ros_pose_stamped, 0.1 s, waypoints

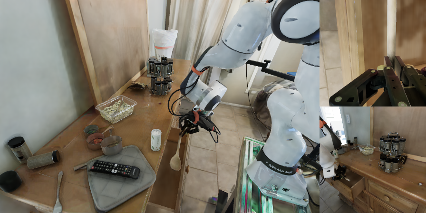R 414 -55 -79, 36 23 -91, 89 21 40, 12. Camera 238 597 515, 38 -76 -54, -88 -48 5
pose: {position: {x: 0.4144, y: -0.0550, z: -0.0794}, orientation: {x: 0.592, y: 0.776, z: 0.205, w: 0.072}}
gripper: {position: 0.0116}

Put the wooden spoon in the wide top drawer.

pose: {position: {x: 0.4350, y: -0.0575, z: -0.0957}, orientation: {x: 0.591, y: 0.774, z: 0.215, w: 0.072}}
gripper: {position: 0.0000}
